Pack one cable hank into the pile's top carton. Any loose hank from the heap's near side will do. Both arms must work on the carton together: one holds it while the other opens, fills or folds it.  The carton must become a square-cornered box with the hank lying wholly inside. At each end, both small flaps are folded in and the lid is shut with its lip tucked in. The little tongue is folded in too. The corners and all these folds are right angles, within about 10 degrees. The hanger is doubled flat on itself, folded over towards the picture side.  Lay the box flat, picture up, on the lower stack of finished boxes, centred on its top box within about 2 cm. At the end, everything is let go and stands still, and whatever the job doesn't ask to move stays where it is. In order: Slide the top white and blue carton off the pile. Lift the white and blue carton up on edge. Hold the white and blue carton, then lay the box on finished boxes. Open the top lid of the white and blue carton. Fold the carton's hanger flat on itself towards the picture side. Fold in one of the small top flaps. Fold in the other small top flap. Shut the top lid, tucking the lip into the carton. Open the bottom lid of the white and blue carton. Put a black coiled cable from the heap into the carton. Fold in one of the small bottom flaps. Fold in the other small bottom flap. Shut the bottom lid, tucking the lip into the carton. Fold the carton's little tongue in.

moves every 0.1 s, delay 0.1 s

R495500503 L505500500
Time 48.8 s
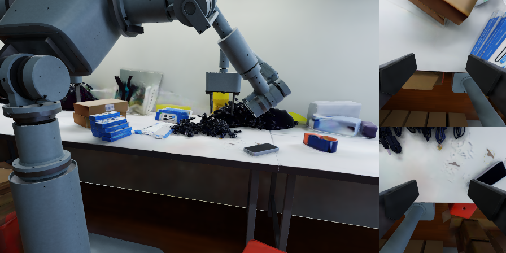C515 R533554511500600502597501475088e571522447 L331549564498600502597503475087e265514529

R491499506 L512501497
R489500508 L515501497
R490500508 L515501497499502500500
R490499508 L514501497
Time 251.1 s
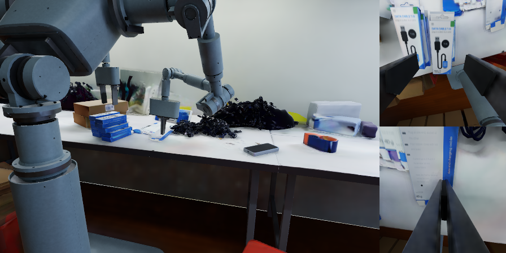C515 R460590541490599505597511477000e531529482 L392549542500600500582500443080e319517546

R503500499
hold
R501501500
R502501500
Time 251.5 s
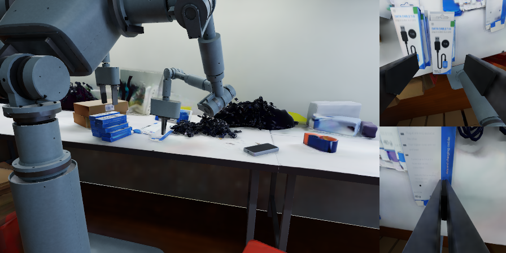C515 R461590541490599505597511477000e532529481 L392549542500600500582500443080e319517546

R503501500
R502502500
R501502499
R502501499500500501500
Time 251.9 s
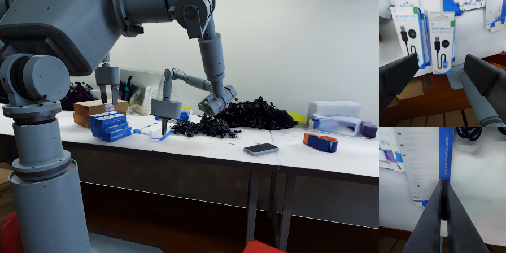C515 R461590541490599505597511477000e532529481 L392549542500600500582500443080e319517546

R502501500
R502502500
hold
hold
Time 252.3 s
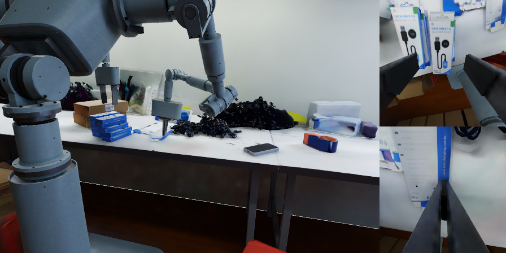C515 R462591541489599505597512477000e533530480 L392549542500600500582500443080e319517546

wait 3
R500503500
R499505501
R498505500
R498506500
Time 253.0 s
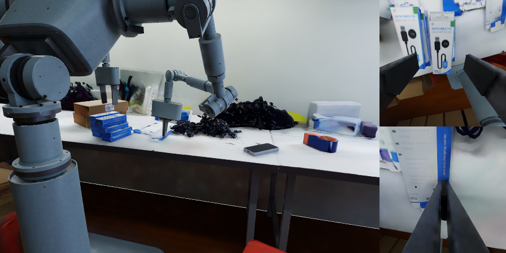C515 R462592541489599505596512477000e533530480 L392549542500600500582500443080e319517546

R499504500
R500503500
R500502500
R500502500
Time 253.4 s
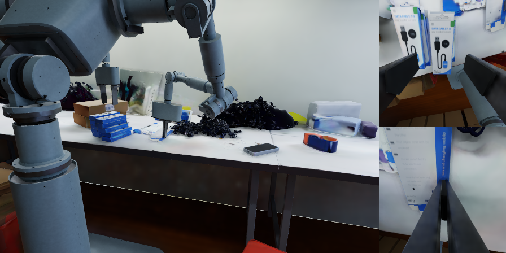C515 R462594541489599505596512476000e533530479 L392549542500600500582500443080e319517546

R500501502
R500501504
R501500504
R501500503
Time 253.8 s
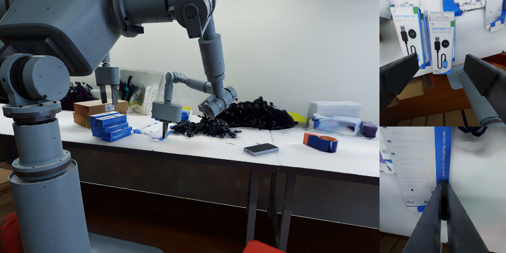C515 R462594542489599505596512477000e533530479 L392549542500600500582500443080e319517546

R501500503
R501500503
R500500503
R500500503
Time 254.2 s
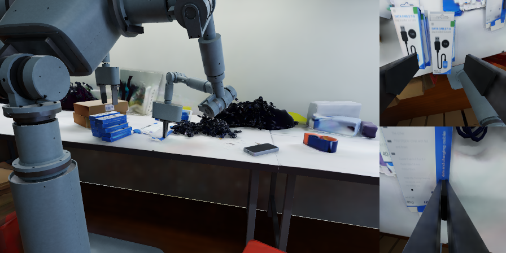C515 R462594543489599505597512477000e532530480 L392549542500600500582500443080e319517546

R501500503
R501500502
hold
R500500502
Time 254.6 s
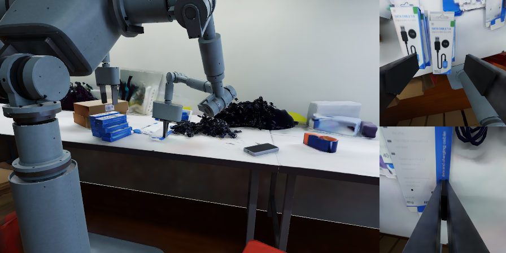C515 R462594543489599505597512477000e532530480 L392549542500600500582500443080e319517546

R501501503
R501501502
R501500502
R501500503
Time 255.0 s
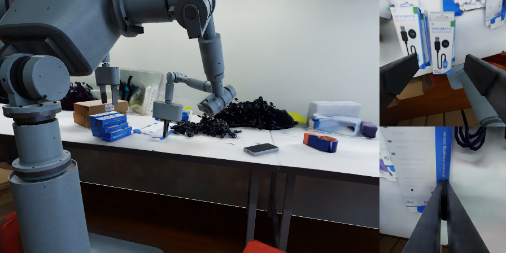C515 R463594545489599505597512477000e532529481 L392549542500600500582500443080e319517546

R500500503
R500500502
hold
hold
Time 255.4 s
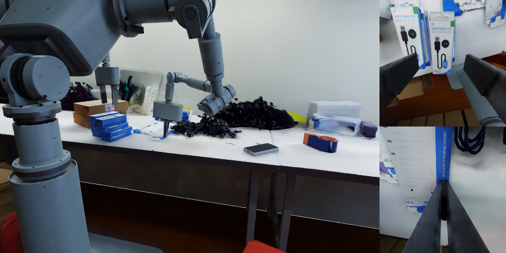C515 R463594546489599505597512477000e532529481 L392549542500600500582500443080e319517546

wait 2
R501500503
R502500506
R502500507
R502500508
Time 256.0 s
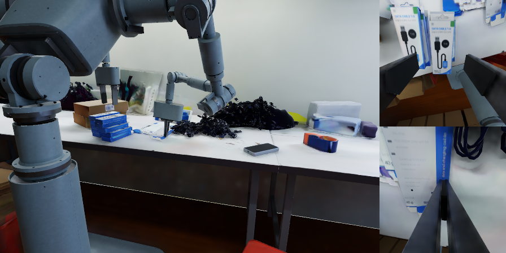C515 R463594547489599505597512477000e532528482 L392549542500600500582500443080e319517546

R502499508
R502500507
R502500507
R502500508
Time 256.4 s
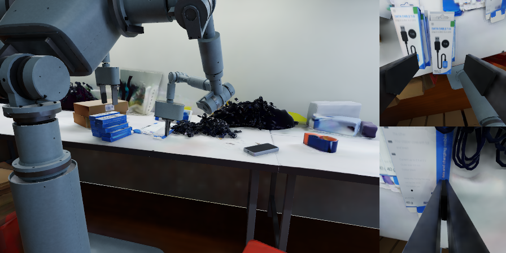C515 R464594550489599505597512477000e531527484 L392549542500600500582500443080e319517546

R502494505
R501488501
R499487500500500500508
R497485501500500500508
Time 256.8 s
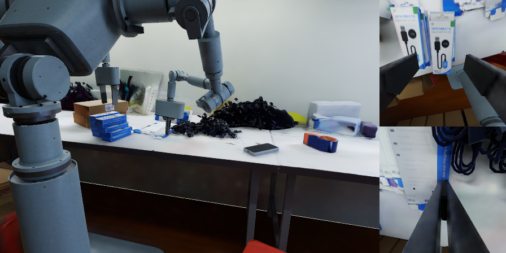C515 R465592552489599505597512477001e531526485 L392549542500600500582500443080e319517546

R497485501500500500505
R497486501
R498490501
R497490502500500500511
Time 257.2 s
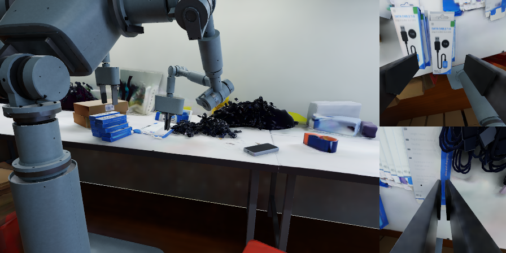C515 R464586552489599505597511477006e531524487 L392549542500600500582500443080e319517546

R497488503500500500511
R496486503
R497487503
R496488506500500498521
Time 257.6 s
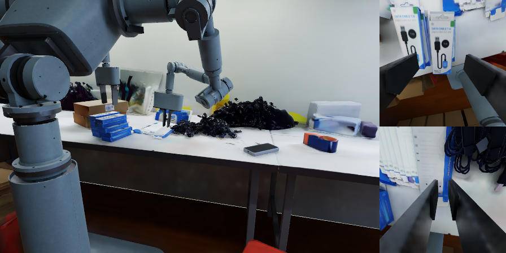C515 R463581553489599504597511477017e529521490 L392549542500600500582500443080e319517546

R496489508499500497521
R495488509499500497506
R497492506
R497493506499500499521
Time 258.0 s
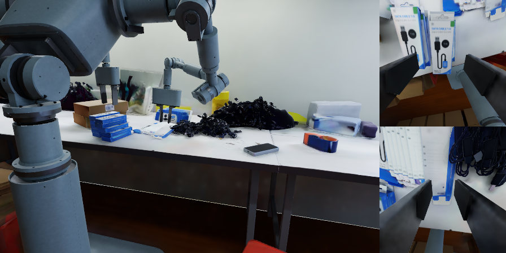C515 R462577556493600503597508477038e526518494 L392549542500600500582500443080e319517546

R496491508499500498521
R495489509499500497506
R497493506
R497493506499500498520
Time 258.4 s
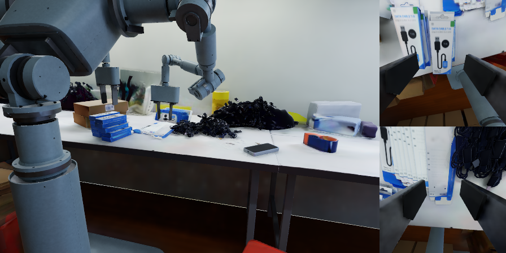C515 R460573560496600502597504476059e521513498 L392549542500600500582500443080e319517546

R496491508499500498520
R495489509499500498506
R497492506
R498496502
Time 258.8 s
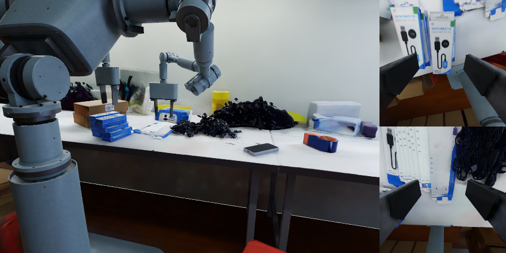C515 R459570562499600500597501476080e518510501 L392549542500600500582500443080e319517546

hold
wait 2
R496502504501501501495
R492504509501502502495
R490505509501502502493
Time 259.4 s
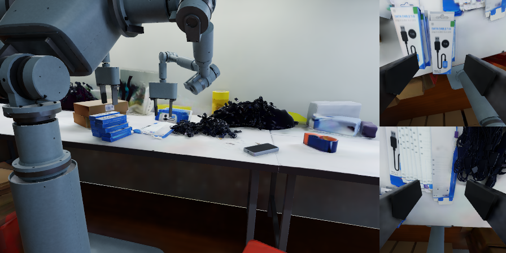C515 R458570564498600500597502475076e517509502 L392549542500600500582500443080e319517546

R490504509501502503493
R490504509501502503500
R492503507501502502500
R492503507501502502495e500495503
